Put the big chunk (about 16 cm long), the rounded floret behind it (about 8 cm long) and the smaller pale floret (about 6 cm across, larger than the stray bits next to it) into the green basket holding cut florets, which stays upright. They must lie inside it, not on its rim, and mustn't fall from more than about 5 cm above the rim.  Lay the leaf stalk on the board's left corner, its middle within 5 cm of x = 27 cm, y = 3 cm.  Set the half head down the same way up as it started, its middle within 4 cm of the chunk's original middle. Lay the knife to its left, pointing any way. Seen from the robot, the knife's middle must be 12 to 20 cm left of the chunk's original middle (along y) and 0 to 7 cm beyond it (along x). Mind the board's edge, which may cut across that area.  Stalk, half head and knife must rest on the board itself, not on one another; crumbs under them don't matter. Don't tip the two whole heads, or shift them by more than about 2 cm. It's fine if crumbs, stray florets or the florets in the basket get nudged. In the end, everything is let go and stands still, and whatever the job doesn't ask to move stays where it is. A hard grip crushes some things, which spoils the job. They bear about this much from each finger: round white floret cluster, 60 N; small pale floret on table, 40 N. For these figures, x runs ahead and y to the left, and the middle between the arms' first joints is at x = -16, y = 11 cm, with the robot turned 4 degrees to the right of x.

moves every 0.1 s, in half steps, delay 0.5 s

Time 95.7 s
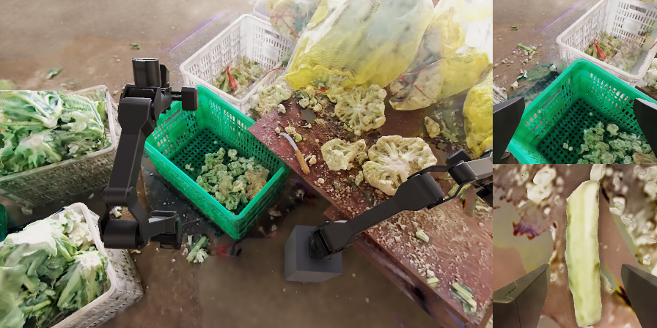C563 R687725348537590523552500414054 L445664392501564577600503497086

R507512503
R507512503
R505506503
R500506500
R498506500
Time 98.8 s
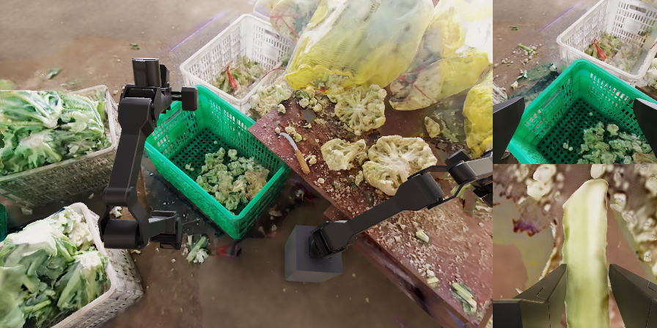C563 R683717345537590523552501415028 L445664392501564577600503497086

R397442537496474503500
R397456535496476503500
R418474529498480500500
R439482523500486500500
R429488525498482500500
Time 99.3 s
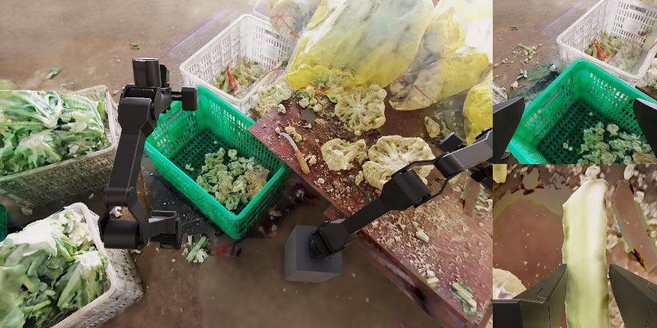C563 R660696353530592525567499425028 L445664392501564577600503497086

R409490533498478500500
R390494539498472500500
R382498542500470502500
R378500543500470502500
R378500543500470502500
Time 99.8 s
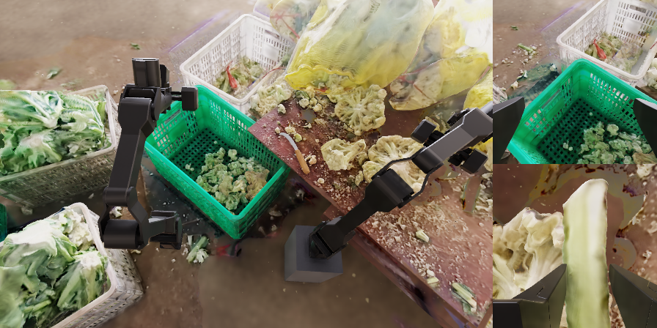C563 R642691359524593527577499436028 L445664392501564577600503497086

R380504543502472502500
R380504543502472502500
R380510543502472502500
R380512543504470499500
R382516542506470499500
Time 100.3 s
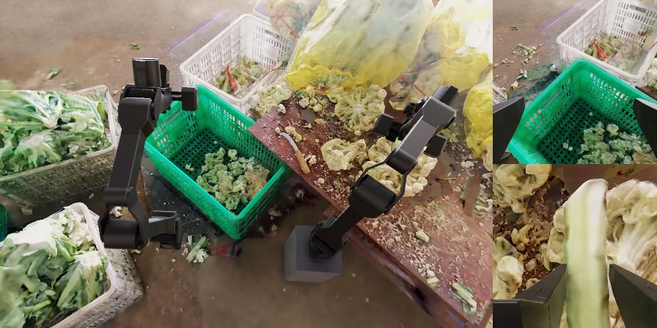C563 R609692371513594531592500461028 L445664392501564577600503497086

R382520542504472501500
R384528542504472501500
R384532542506472501500
R386538544508472500500
R388540543508474500500
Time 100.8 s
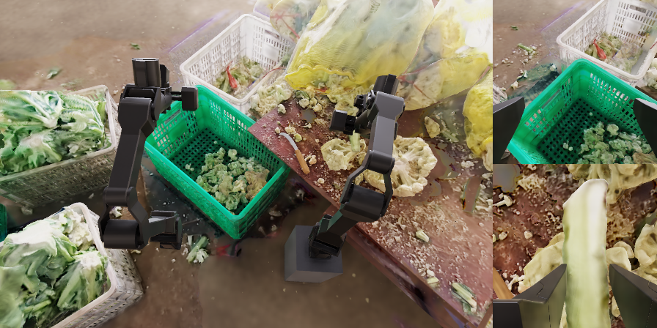C563 R579697381504594534599501485028 L445664392501564577600503497086

R390542541506474501500
R388540541508474500500
R386542544508474500500
R384542544510472500500
R407540535508478500500
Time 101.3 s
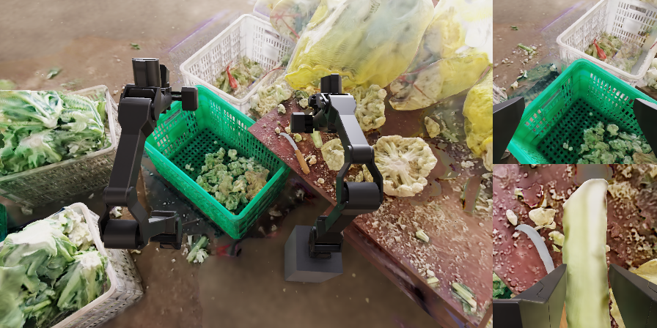C563 R550707391495592538600502510028 L445664392501564577600503497086

R426538529508484500500
R459542519504490501500
R480548512
R495536507
R499524504
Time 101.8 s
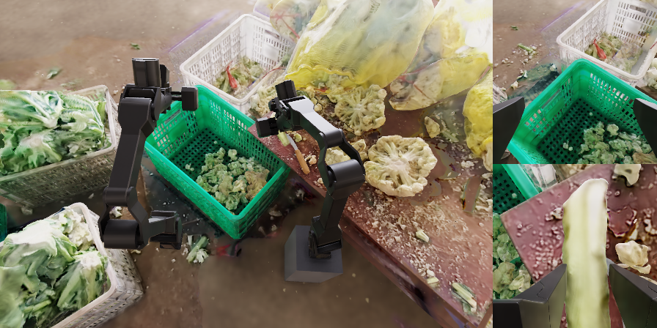C563 R525719399487591540596501530028 L445664392501564577600503497086

R499506504
hold
R496496501
R496494503
hold
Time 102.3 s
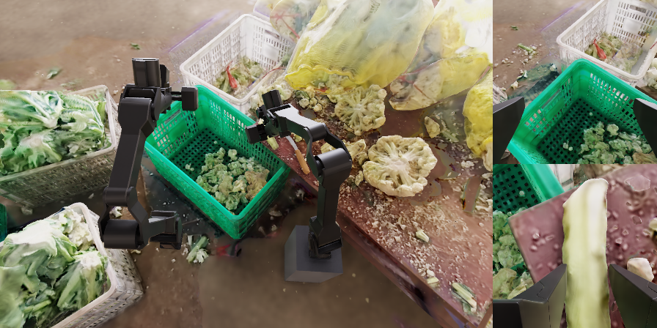C563 R521730401486590541594500533028 L445664392501564577600503497086

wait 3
R500498500502500500521
R500498500502500500521
R500500500500500500513
hold
R503476493
R505456487
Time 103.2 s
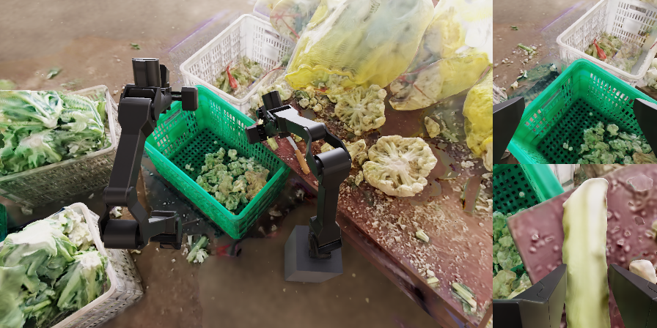C563 R521730401485590541594500533035 L445664392501564577600503497086

R506436480
R507428476
R506432478
R505442483
R502470491
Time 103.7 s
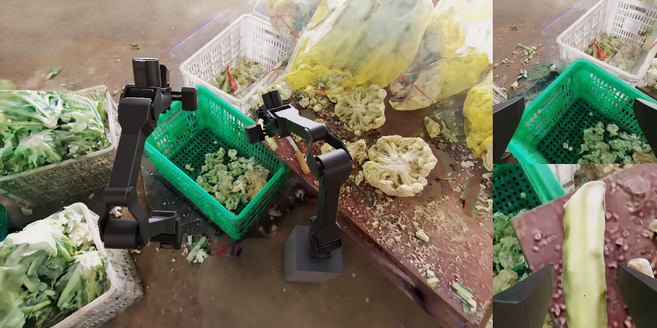C563 R521724400485590542594500533047 L445664392501564577600503497086

R502490498
hold
hold
hold
hold
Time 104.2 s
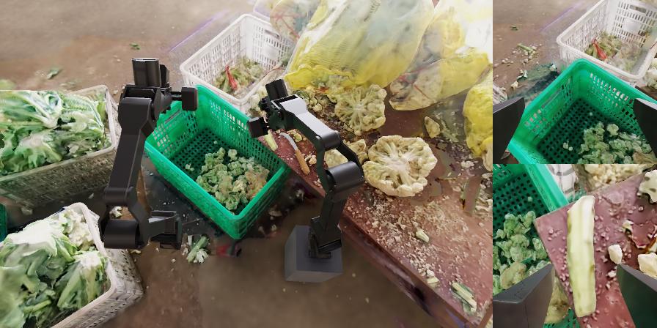C563 R522711396485590542594500533047 L445664392501564577600503497086

hold
hold
hold
hold
hold
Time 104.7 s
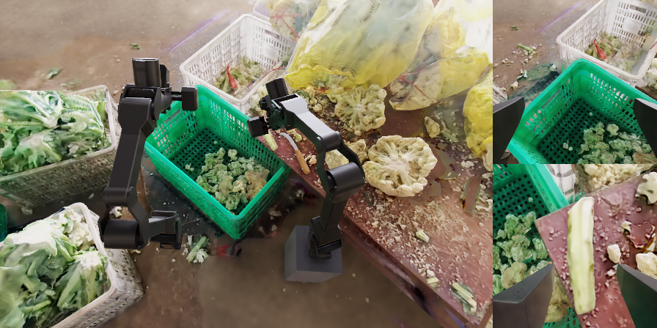C563 R522711396485590542594500533047 L445664392501564577600503497086

hold
hold
hold
hold
hold
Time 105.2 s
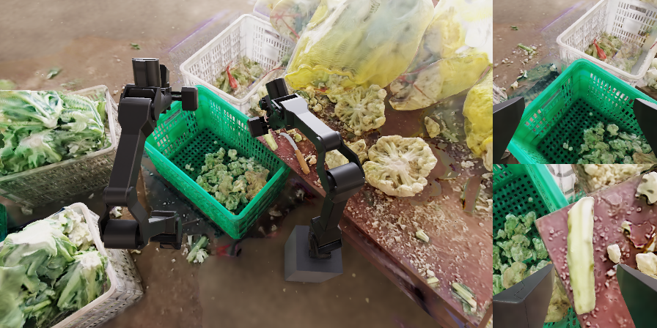C563 R522711396485590542594500533047 L445664392501564577600503497086

done
